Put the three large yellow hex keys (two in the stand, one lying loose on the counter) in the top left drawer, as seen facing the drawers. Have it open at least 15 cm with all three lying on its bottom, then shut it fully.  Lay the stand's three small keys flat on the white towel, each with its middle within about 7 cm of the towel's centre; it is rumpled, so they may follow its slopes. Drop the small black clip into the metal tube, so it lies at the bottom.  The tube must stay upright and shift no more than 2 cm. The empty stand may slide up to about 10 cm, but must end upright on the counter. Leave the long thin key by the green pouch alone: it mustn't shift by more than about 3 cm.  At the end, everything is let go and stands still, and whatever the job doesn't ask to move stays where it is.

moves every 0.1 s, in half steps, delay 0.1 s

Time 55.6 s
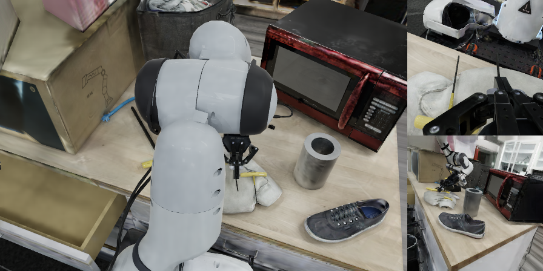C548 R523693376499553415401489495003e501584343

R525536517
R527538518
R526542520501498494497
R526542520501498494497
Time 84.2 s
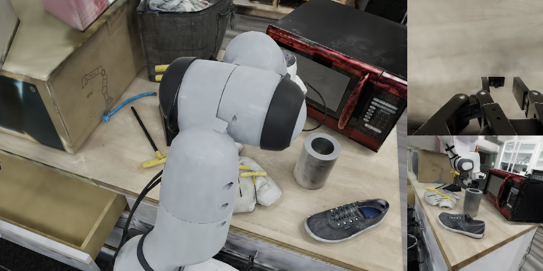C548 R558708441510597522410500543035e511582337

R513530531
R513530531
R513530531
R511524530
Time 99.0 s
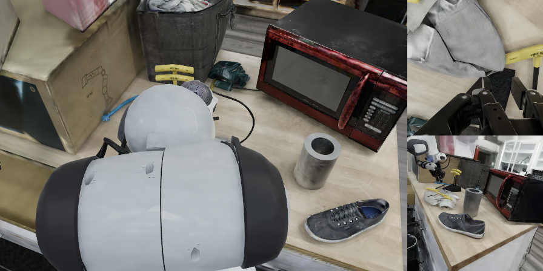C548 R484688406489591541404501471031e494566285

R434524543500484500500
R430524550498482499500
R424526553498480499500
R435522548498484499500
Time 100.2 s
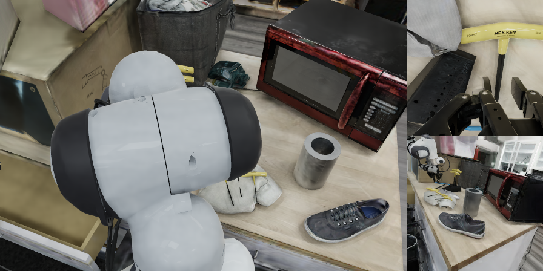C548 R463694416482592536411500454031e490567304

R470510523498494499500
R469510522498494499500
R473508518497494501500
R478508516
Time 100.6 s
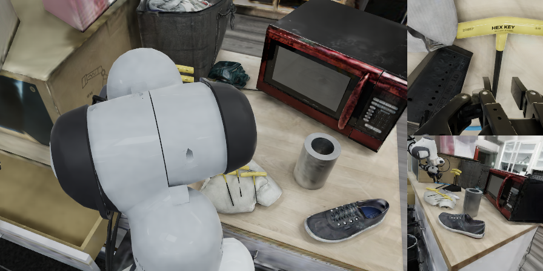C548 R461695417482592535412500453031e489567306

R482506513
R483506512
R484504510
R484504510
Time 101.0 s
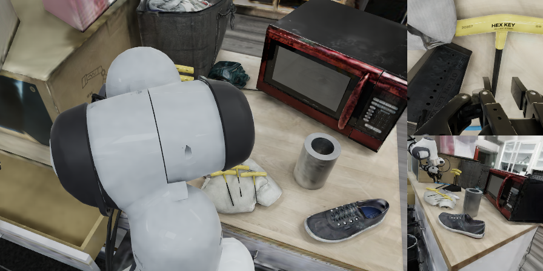C548 R460695417481592535412500452031e489568307

R487504509
R492504507
R497504505
hold
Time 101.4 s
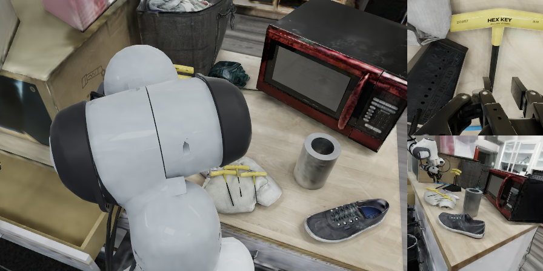C548 R458696418480592534413499451031e488568308

hold
hold
R501498498
R501498498
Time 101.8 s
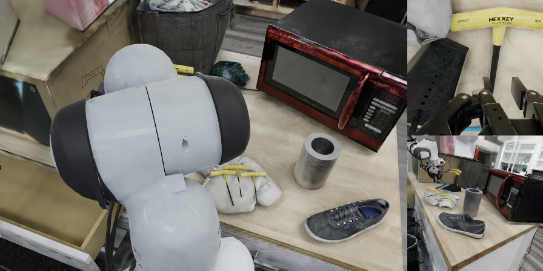C548 R459696419481592534413499452031e488568309

R501498498
R501498498
R501498498
R499498497
R499498497
R499498497
R501498498
R501498498
R501498498
R501498498
R501498498
R501498498
R493522505501498498500
R487544512501494498500
R484560519501494498500
R482566527502494496500
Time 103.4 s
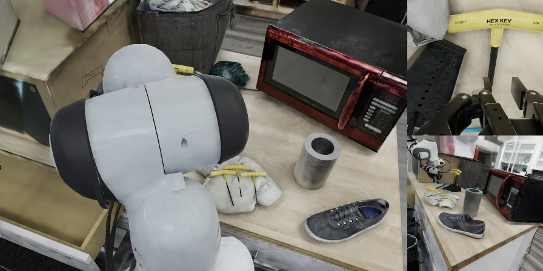C548 R457698418479592533414498450031e487569311

R486556531502496496500
R488550532
R493544532
R496540529
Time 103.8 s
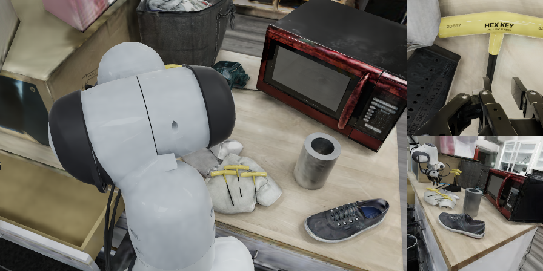C548 R455705419478592532415498448031e484570317

R497536528
R500534527
R501534525
R502534523
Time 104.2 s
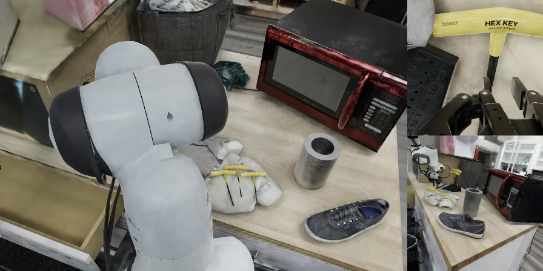C548 R454708421478592532415498447031e482572321

R502532523
R505526521
R506520519
R507516517
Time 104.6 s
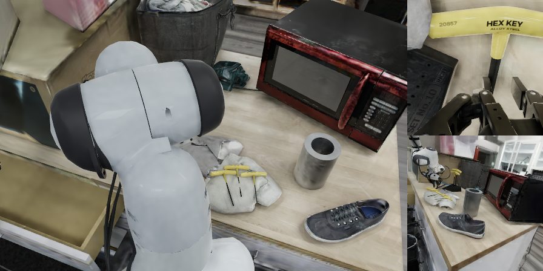C548 R454710422478592532415498447031e481573323

R505514516
R505514516
R503514513
R503512508
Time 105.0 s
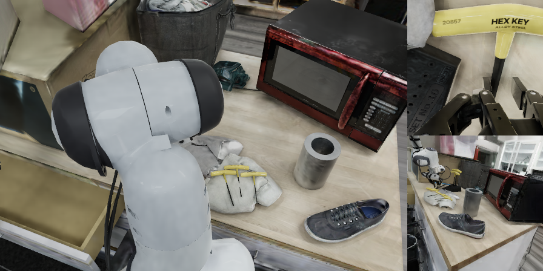C548 R454711423479592533415499448031e481574325

R502506505
hold
hold
R499496497
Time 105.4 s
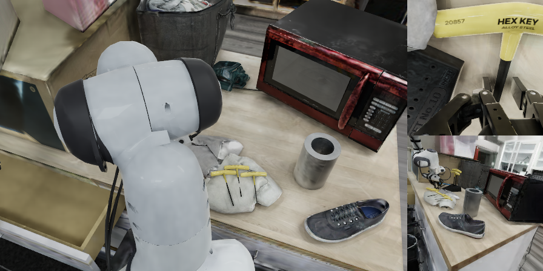C548 R454712424480592533414500448031e481575326

R499496497
R500496496
R502496496
R502496496
R500496496
R502496496
R502496496
R500496496
R500496496
R500498496
R500498496
R501500494
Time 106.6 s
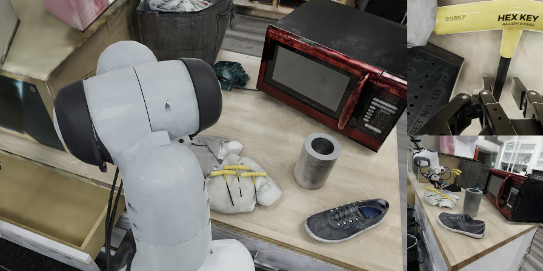C548 R454712424480592533414500448031e481574326

R501502494
R500502496
hold
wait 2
R500500500500498500469
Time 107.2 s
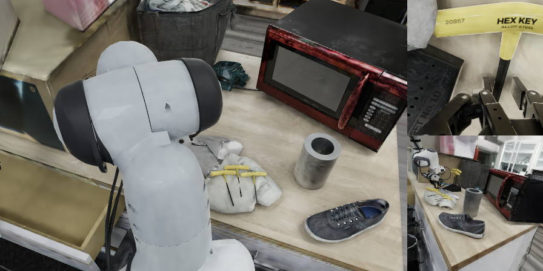C548 R454712424480592533414500448031e481574326

R500500500500498500469
R500500500500498500471
R500500500500500500481
R498500499500500500488
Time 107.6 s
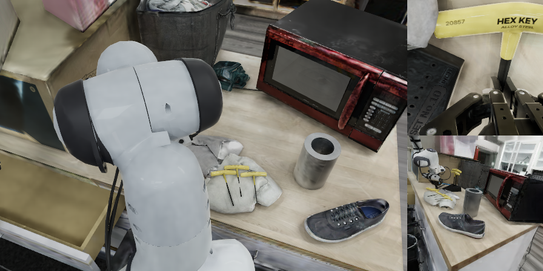C548 R454712424480592533415500448011e481574326

R500500500500500500488
R500500500500500500488
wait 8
R486490488
R472482479
R470452471
R472422468
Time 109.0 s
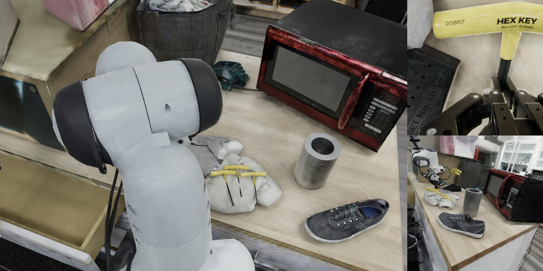C548 R452710422480592533416501446011e482572321

R490398445497504501490
R504386421495508502490
R518398406492512503490
R526412399492516503490
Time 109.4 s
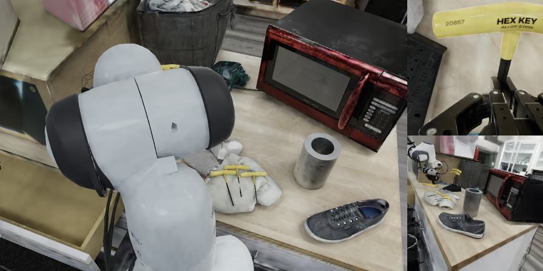C548 R451698415481593531415500447011e486569310

R528426400492516503490
R526446426495514502490
R525450429496510500490
R522450430495508497490
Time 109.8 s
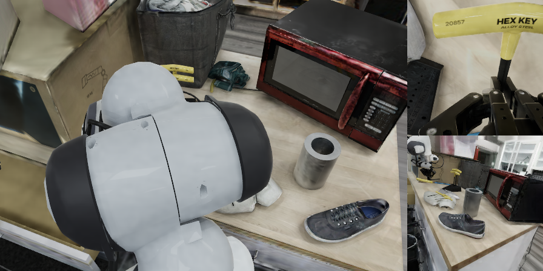C548 R454691401482595527413497451011e493566291

R523446424493506496490
R518450442495506497490
R516450437496498496490
R515452431495492493490
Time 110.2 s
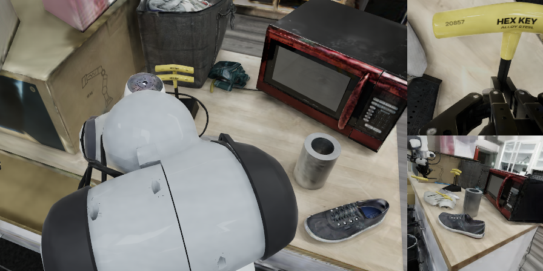C548 R457686390484596522413496451011e497568278

R514452424493486492490
R508456423492476489490
R505458424493466487490
R496468433494456486490
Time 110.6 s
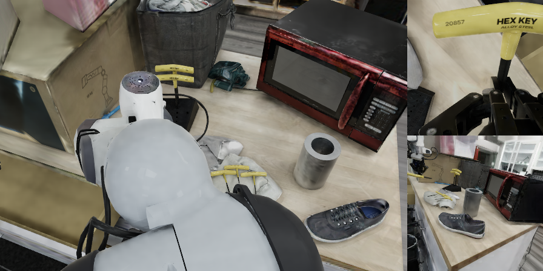C548 R459682378488598513418498442011e500571266

R488474440494452486490
R479486449496450487490
R471492456495448488490
R456508460496448487490
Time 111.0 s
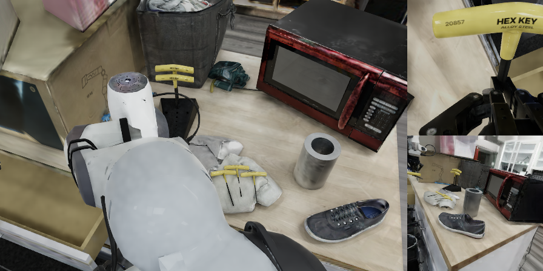C548 R458682368493600506435500424011e504574260

R442520464496448487490
R429534475499460488490
R420544489503470490490
R413552503506478492490
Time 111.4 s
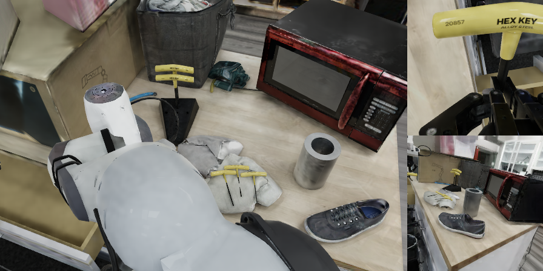C548 R450686360499600504454503411011e504573263

R428542513504486496490
R423544519505496498490
R418546525508502502490
R405552528510506503490
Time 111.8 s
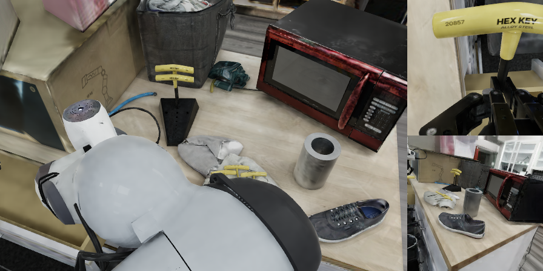C548 R443694360502600507459507409011e499570270

R418540525507506504490
R410542526506506505490
R402542533507506508490
R392546535509506509490
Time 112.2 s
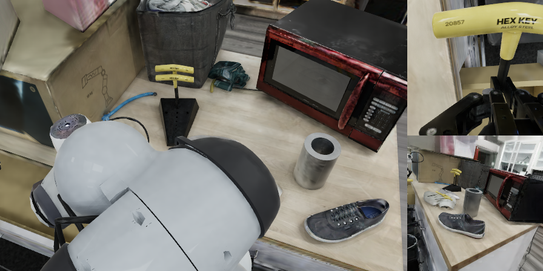C548 R434701361501599511458510410011e493567280

R408538532505504507490
R404542534504504511490
R401544540504504513490
R392548541505504516490
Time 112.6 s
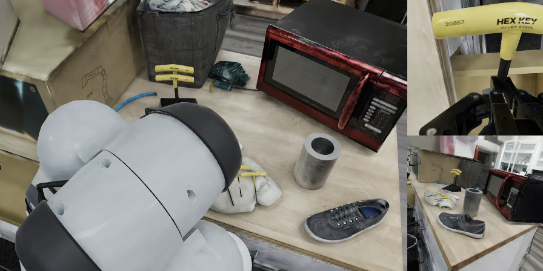C548 R424707362499599514458512410011e485567290

R408540536503504515490
R402542533503504517490
R396544537503502520490
R386546539503502521490
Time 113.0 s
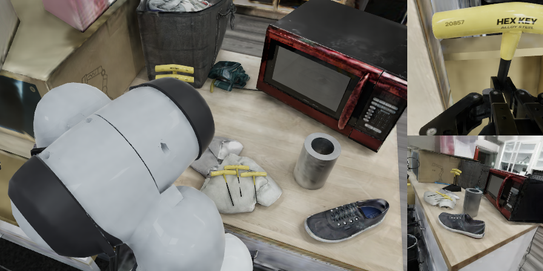C548 R415713365493598518458513410011e479568302

R402540533501502521490
R401542535500502522490
R398544538502502523490
R387548537501500525490
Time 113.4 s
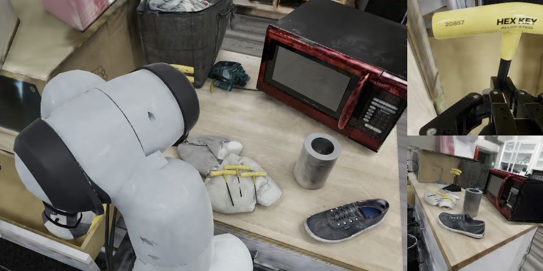C548 R404718368485597519458511410011e474572314

R404542530501500521490
R401546531501500521490
R398546533502498523490
R390548536503496524490
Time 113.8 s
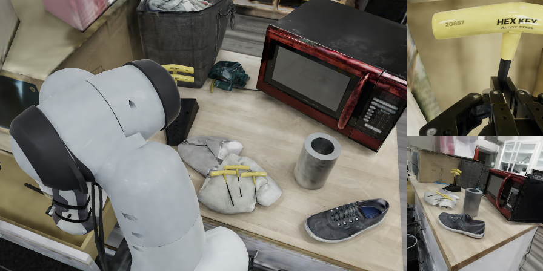C548 R391724371473594519459507409011e464578323

R408544532503498520490
R408548532503498520490
R402550533503496521490
R396552537503496524490
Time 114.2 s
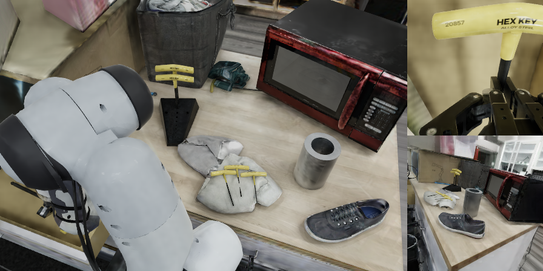C548 R380729373464591519461504408011e454585327

R412544536503498520490
R411548538506498519490
R405548537505496521490
R395550539507494522490
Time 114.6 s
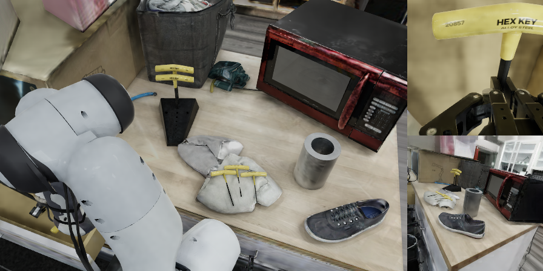C548 R371733375457588519461501408011e447592331

R416544534507494517490
R412544536508494515490
R406544535506494514490
R401540537506496514490
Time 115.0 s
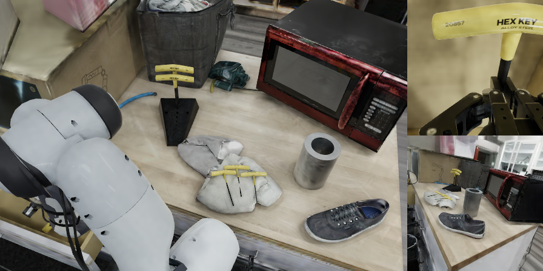C548 R359738379450584520463500407011e440602334

R392540541504496513490
R391540543504496511490e470586541
R400540543503498508490
R408542545
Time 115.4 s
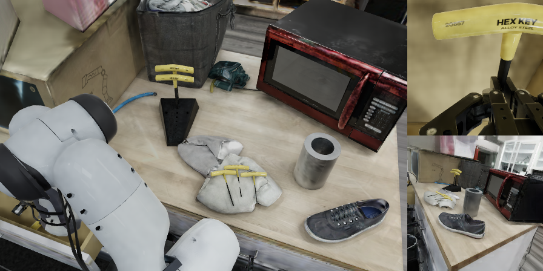C548 R346741383446582520464499407011e437610338

R417544543
R427544537
R440540530
R450540524
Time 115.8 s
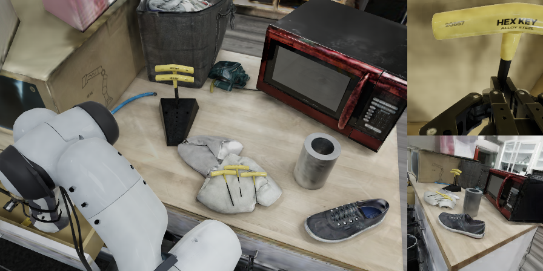C548 R339744387446581520464499407011e436616341

R456540520
R462538517
R466536514
R469534513
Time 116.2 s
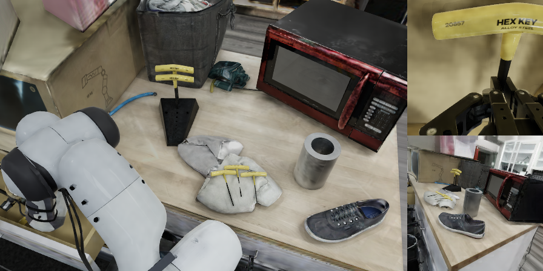C548 R335747389445581521464499407011e435620343

R471534512
R471534512
R474532511
R479528510
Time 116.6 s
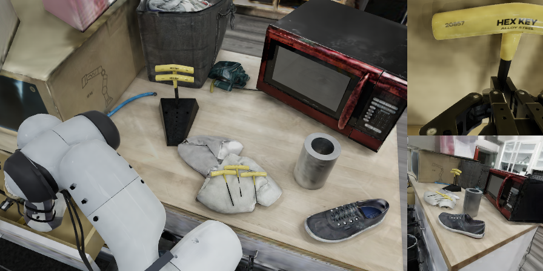C548 R332748390445581521463499407011e434623343

R484526505
R489526504
R490526502
R492524503
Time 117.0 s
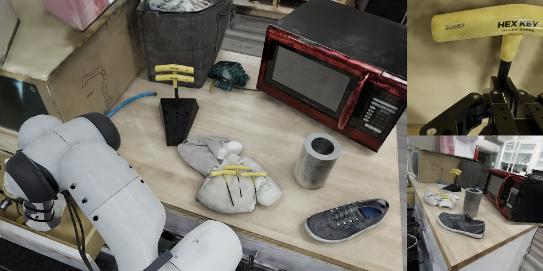C548 R331749390445581521464499407011e434625344

R493520501
R497514501
R500508500
hold
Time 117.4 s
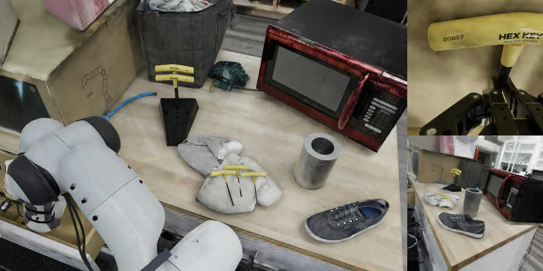C548 R330752391445581521464499407011e433627344

hold
R504496497
R504496497
R504496497
R504496497
R504496497
R504496497
R504496497
R504496497
R504496497
R504496497
R504496497
R504496497
R503496499
R503496499
R503496499
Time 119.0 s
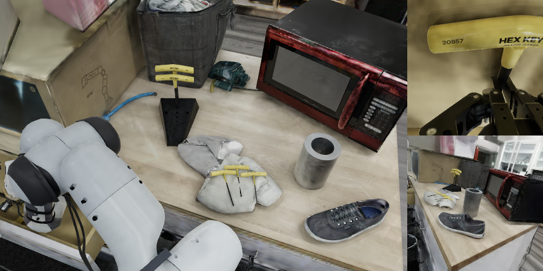C548 R330752391445581521465500406011e433628344

hold
hold
hold
hold
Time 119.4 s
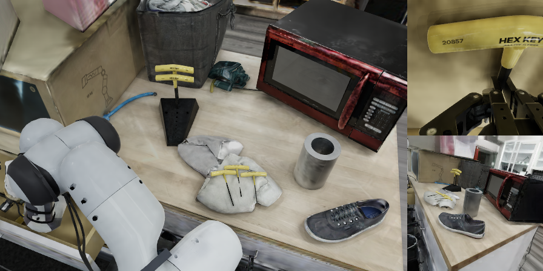C548 R331752390445581521465500406011e433627344

hold
hold
R497494501500500500516
R497490501500500500516
R525470490500500500516
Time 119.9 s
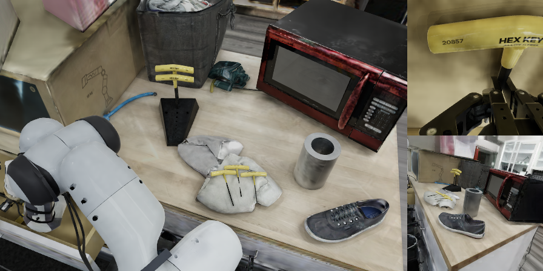C548 R330751391445581521465500406019e433625344

R554454478500500500508
R581456465
R598464458
R603472451
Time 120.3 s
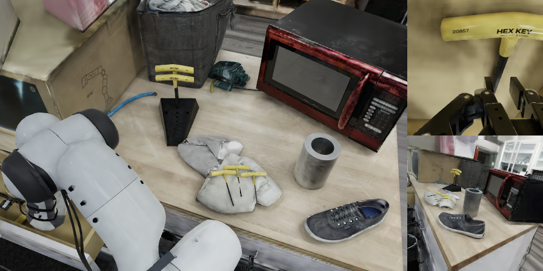C548 R337745389445580522466502406027e435618341

R584482458
R580478458492508498500
R578472457490514497500
R580464453489516499500
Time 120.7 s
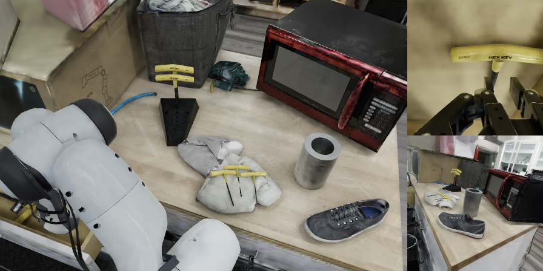C548 R350741384446582521464500407027e437609337

R565466461492514498500
R570448455486524497500
R575432453482536495500e561402455
R596410461480540495500
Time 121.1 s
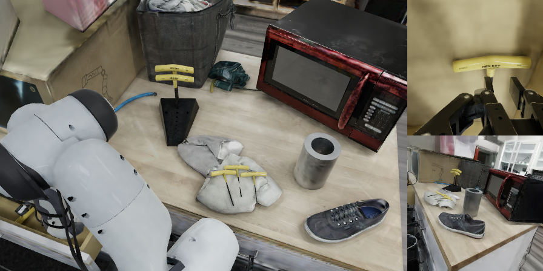C548 R359735379449583522453495412027e442598332

R613398468481538493500
R631390490490528493500
R641390513496524496500
R644398530501518498500
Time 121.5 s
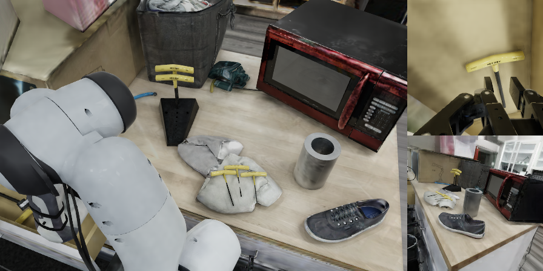C548 R375720377455586525439491422027e456584326

R638404537503512499500
R620420538504510500500
R602432543507510499500
R585442541509510500500
